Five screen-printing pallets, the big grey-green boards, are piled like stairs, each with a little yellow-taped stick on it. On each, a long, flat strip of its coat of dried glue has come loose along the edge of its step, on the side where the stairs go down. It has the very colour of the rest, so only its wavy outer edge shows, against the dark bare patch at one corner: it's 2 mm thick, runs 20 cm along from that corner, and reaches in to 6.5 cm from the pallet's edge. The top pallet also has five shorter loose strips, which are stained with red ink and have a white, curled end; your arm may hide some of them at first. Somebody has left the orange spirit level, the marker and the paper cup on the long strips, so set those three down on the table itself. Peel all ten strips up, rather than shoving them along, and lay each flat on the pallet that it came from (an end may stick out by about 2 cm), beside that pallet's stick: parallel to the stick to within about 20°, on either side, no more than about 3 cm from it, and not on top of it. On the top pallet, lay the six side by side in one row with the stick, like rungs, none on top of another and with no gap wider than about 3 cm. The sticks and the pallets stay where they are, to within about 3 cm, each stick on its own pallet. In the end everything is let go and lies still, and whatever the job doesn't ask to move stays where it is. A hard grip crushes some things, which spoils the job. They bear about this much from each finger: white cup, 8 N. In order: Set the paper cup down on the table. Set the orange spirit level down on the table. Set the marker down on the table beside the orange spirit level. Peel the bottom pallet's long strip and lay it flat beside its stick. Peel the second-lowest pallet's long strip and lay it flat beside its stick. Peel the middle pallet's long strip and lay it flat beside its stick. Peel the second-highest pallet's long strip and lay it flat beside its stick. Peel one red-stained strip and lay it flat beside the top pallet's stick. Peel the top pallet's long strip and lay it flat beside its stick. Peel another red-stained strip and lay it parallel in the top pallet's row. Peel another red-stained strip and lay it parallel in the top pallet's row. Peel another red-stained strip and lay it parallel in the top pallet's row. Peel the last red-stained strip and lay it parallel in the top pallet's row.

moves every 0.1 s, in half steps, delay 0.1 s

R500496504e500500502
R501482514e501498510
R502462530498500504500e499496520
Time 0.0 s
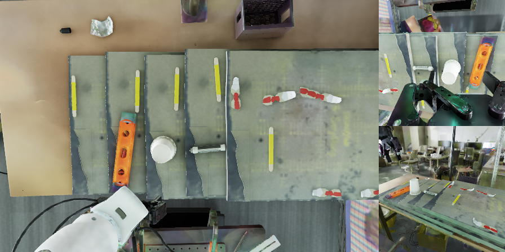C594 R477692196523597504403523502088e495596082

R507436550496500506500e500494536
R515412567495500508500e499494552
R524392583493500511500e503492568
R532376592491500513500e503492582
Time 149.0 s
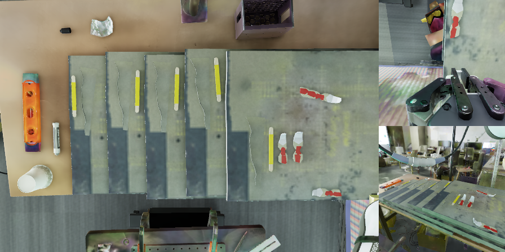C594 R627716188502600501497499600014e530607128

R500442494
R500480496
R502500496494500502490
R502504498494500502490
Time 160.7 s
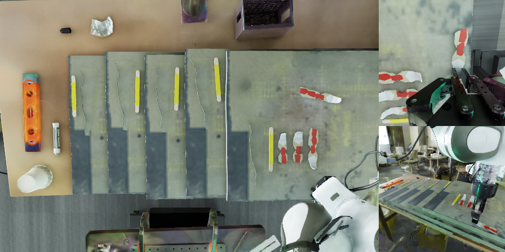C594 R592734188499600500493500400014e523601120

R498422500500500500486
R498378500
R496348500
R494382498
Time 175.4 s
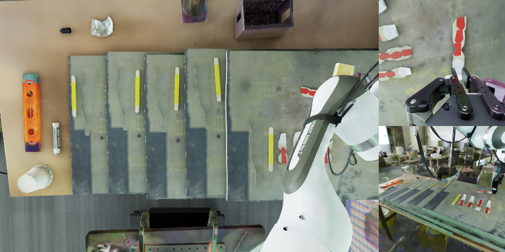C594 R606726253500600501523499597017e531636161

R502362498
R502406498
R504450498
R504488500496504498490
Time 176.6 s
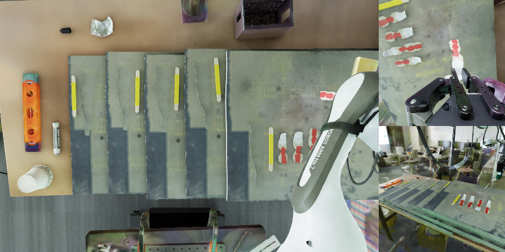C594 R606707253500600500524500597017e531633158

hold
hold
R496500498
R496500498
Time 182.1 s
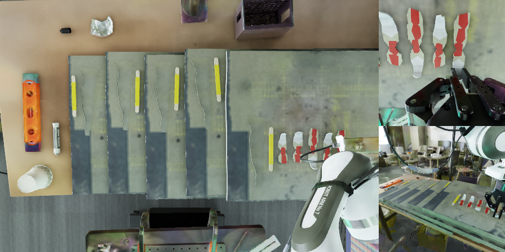C594 R610734206499600500600501501016e522615147

R506498506
R504498504
hold
hold
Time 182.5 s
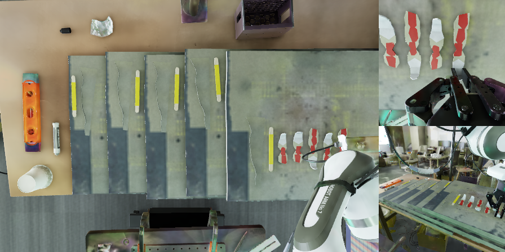C594 R612734207500600501600500501016e522616147

hold
hold
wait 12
R498498500500500500514
R498496500500500500512
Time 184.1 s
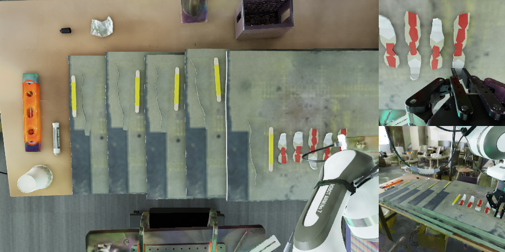C594 R612734207499600500600501501016e522616147

R500464500500500500512
R500432500
R496408500500482500540
R492396499498466498540
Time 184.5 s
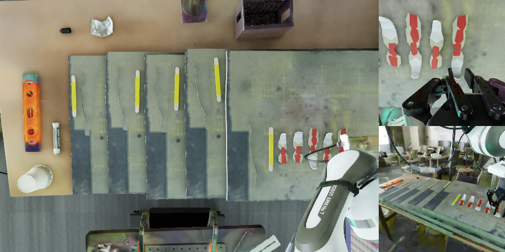C594 R612730208499600501600501502030e522615146

R482396497498452498540
R476402498498446498540
R470410498498444498537
R464414498498442498527
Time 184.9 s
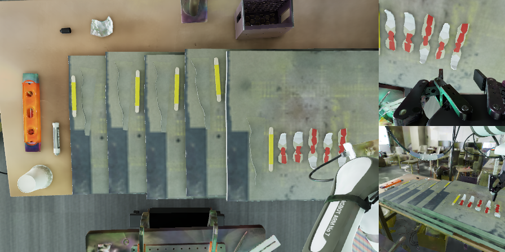C594 R611716209499600501597501523065e521610140

R456420501498442498518
R448424505500442498508
R440428508500442498500
R436432508500440498500
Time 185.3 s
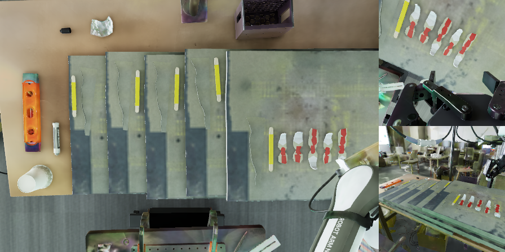C594 R605704210499600501587501549087e519605133

R432434507500440496500
R430436505500440496500
R430438505500442498500
R428440503500442498500
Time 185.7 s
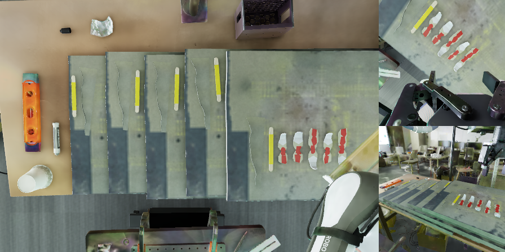C594 R597694213499600501570500571087e516602126

R430442503500442498500
R432442503500442498500
R432442503498440498500
R434442504498440496500
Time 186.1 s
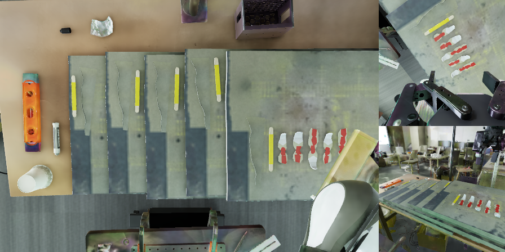C594 R587684215498600501548500588087e515599120

R436440506500442496500
R438438508500442494500
R440436508500442494500
R443436510500442494500
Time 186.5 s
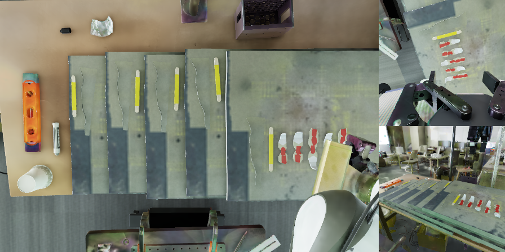C594 R577676216498600501521499598087e513597115

R445436510500442494500
R445438512498442494500
R445438512498442494500
R445438514498442494500
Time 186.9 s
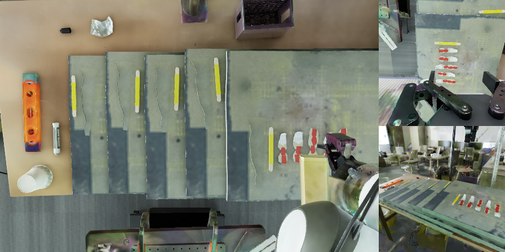C594 R568666218498600501492498600087e512596111

R447438514500442494500
R449438513500442494500
R449438513499442492500
R449438515499442492500
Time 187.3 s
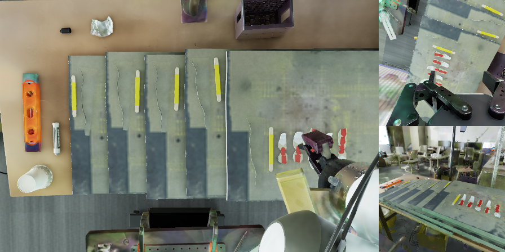C594 R558657220497600502464497593087e511596110

R449438515499442492500
R449438517497442492500
R449438517497444492500
R449438519499444492500
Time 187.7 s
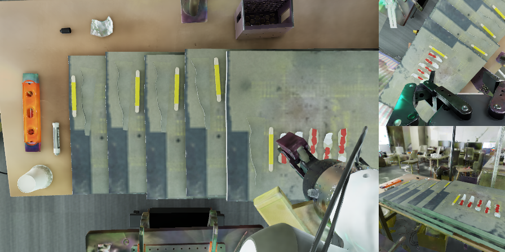C594 R549647222497600501439497579087e510596109

R449440523499444492500
R450442525499444492500
R450442527500444494500
R450444529500444494500
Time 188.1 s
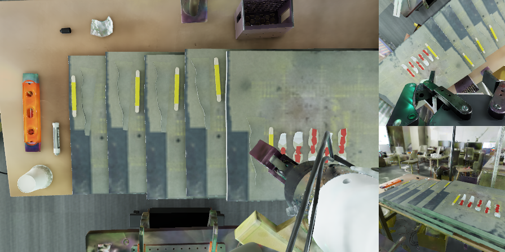C594 R540637222497600501419497559087e509596110

R448444534500444494500
R446444536500444494500
R444442536500444494500
R444442538500444494500
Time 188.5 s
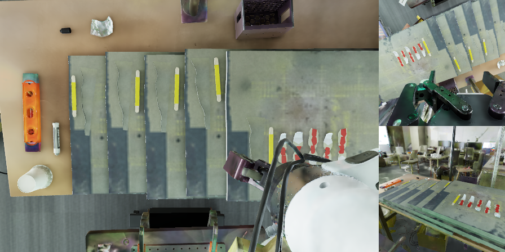C594 R531627224498600501405498531087e507597114

R444442538500444496500
R445442540500444496500
R462460537500460496500
R480480533500478494500
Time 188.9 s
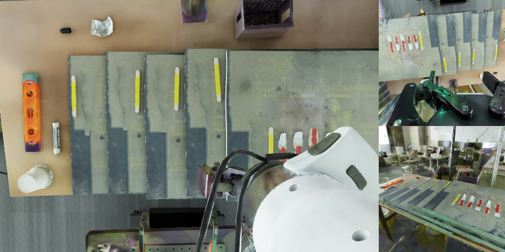C594 R523619226497600501400497507087e506598119

R494496530500490494500
R502504526500496494500
R503504522
R503504518
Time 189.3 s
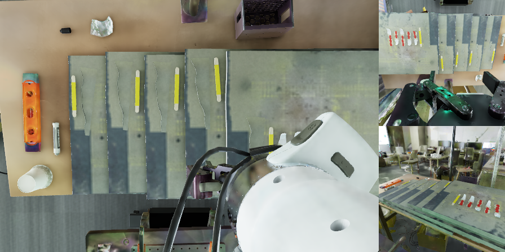C594 R521617227498600500400498500087e505599123

R505504516
R505502510
R506502506
R506500502
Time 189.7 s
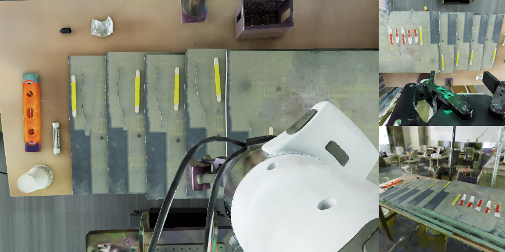C594 R521618230499600500400499500087e504600125

R504498498
R502498496
hold
hold
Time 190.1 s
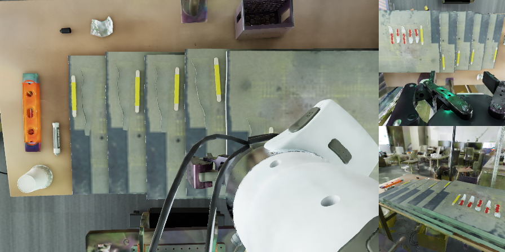C594 R521617230500600501400500500087e504600126

hold
hold
hold
hold
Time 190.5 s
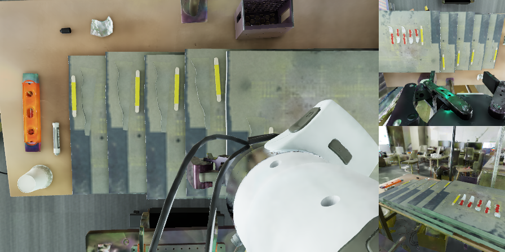C594 R521617230500600501400500500087e504600126

hold
hold
hold
hold
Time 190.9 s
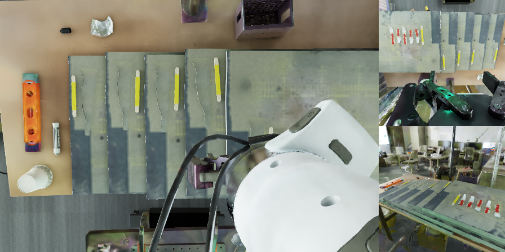C594 R522617230500600500400500500087e504600126

hold
hold
hold
hold
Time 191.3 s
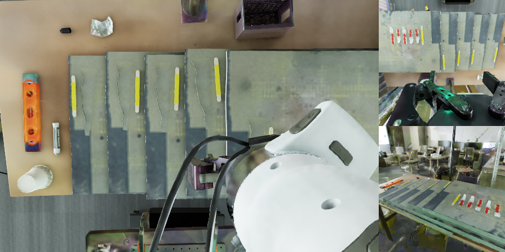C594 R521617230500600501400500500087e504600126

done
